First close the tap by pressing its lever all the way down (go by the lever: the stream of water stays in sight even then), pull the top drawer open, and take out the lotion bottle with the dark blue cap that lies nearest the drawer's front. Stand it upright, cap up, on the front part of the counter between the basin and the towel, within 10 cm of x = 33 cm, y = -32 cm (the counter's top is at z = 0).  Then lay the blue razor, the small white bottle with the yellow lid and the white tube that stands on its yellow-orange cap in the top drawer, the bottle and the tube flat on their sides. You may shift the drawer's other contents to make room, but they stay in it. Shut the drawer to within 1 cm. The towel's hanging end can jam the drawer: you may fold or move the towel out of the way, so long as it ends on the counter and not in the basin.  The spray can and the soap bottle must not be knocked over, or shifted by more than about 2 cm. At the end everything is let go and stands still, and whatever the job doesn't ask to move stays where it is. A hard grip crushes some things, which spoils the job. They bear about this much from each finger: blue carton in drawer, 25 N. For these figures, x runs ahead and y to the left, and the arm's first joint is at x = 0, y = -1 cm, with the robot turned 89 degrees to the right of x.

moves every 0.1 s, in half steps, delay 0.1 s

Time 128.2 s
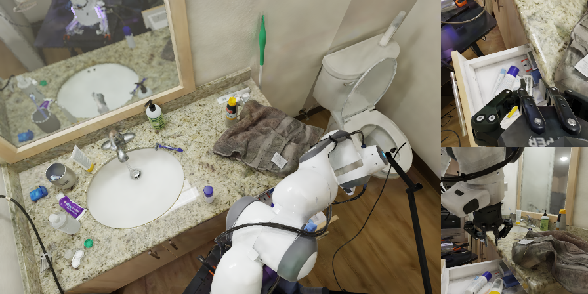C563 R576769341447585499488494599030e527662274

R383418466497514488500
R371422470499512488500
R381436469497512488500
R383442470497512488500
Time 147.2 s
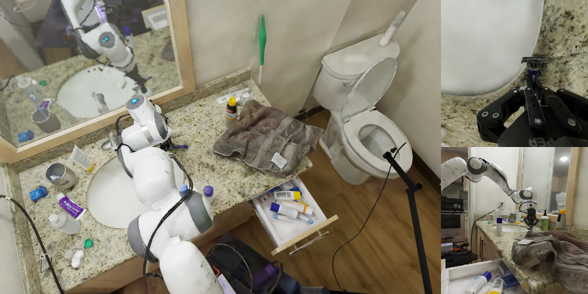C563 R447786395521598501499499600011e471682287

R502390484
R519376471
R535374461
R550374451
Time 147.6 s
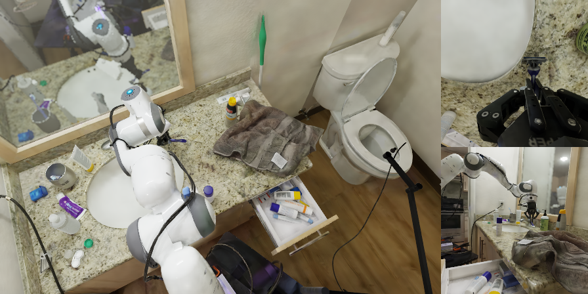C563 R447770394520598502498498600011e473675283

R561376444
R549414454
R532454466
R517488478
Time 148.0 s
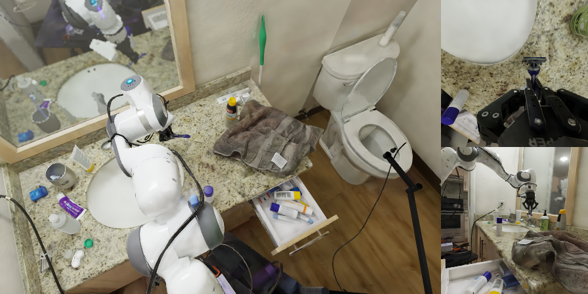C563 R453753389520598503498498600011e477665276

R511506489
R507510493
R506504497
hold
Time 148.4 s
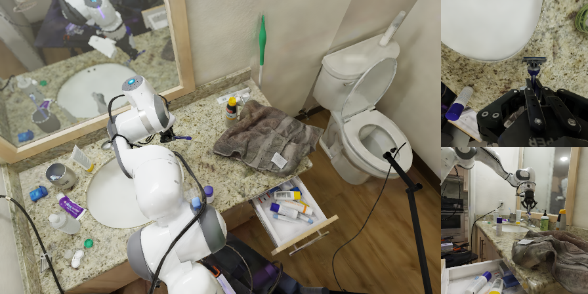C563 R454752386520598501498499600011e478663274

hold
hold
R499498504
R499498504
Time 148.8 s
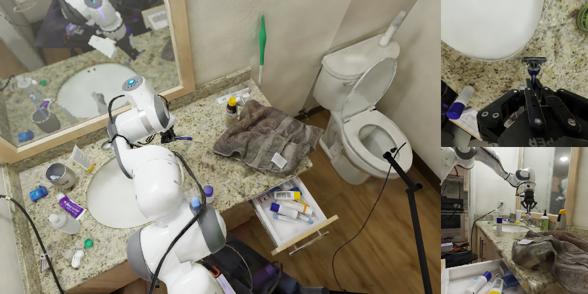C563 R455752386521598501499500600011e478663274

R497500506
R499500506
R499502506
R499502504
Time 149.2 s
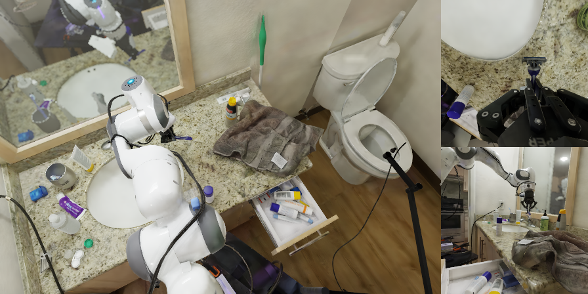C563 R455752386521598501499500600011e478663274

R499502504
hold
hold
hold
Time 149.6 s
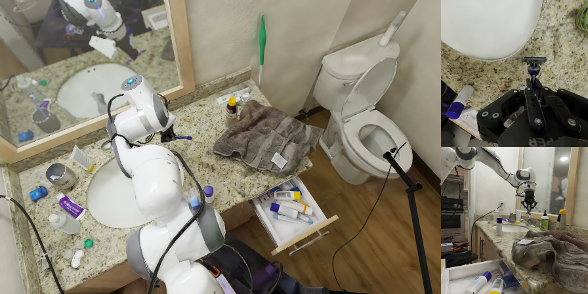C563 R455752387522598501499500600011e478663275

hold
hold
R524494485501490506490
R549488470501480512490
R567482457502474516490
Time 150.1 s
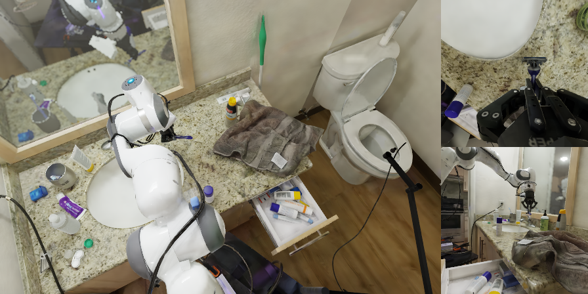C563 R456752387521598501496500600011e479663274

R579476442502470518490
R582474429502468520490
R575476424503468522490
R573478420502466520490
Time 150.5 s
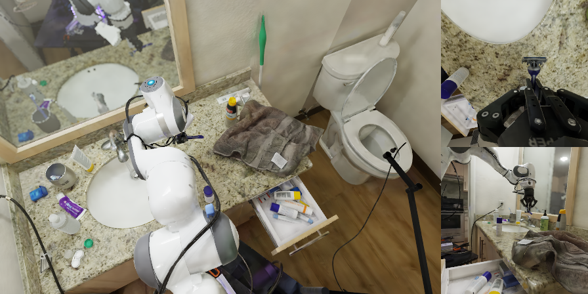C563 R468749384516599503482500598011e485656268

R570480419502466520490
R569480421502466518490
R569480423502464518490
R571480425502464516490
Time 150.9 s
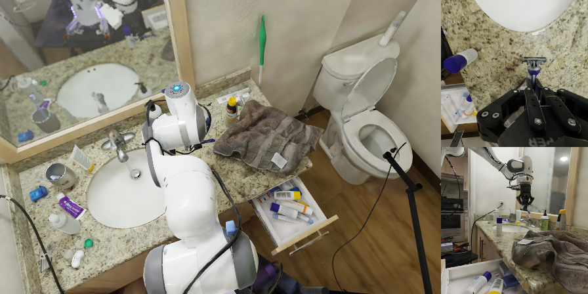C563 R481745376508600504465499594011e493648259

R570482429502464516490
R570482429504466516490
R570482431504466514490
R570482433504464514490
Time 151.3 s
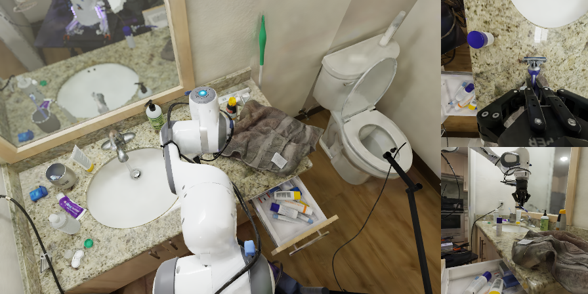C563 R493742368501600503449498586011e500644251

R568482433503464512490
R568482433503464512490
R568482429501464510490
R569480427501464510490
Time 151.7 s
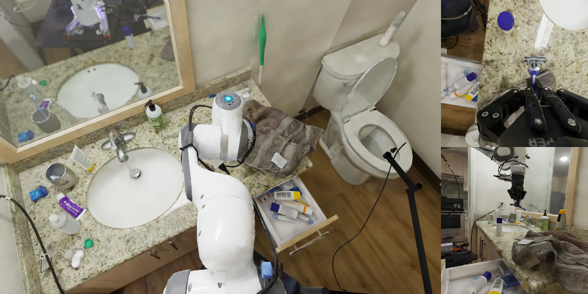C563 R506739361497600503434496575011e504642244

R568480429501464510490
R568480429501464510490
R541488444503476508490
R542492446503476508490
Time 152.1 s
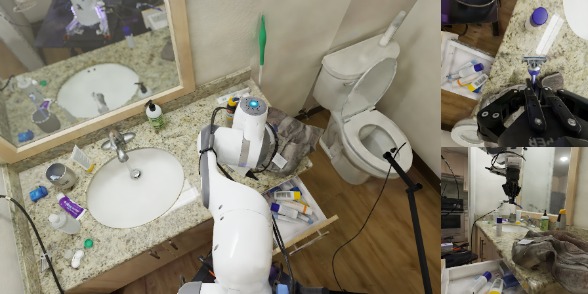C563 R520735353493600501421494561011e508641237

R547494444503472506490
R561494438503468506490
R546496448502476504490
R550504445502476504490
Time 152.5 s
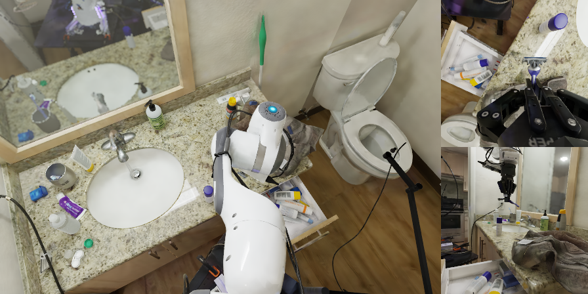C563 R529734347491600501414491550011e511640233

R554514445504472501490
R565520439504466501490
R571532437506464501490
R571542439506464501490
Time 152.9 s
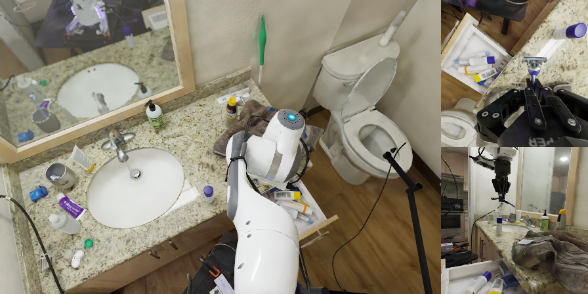C563 R539736341489599500407490536011e513640230

R567548441508464501490
R560560450510464499490
R557566455512462499490
R551572457512464499490
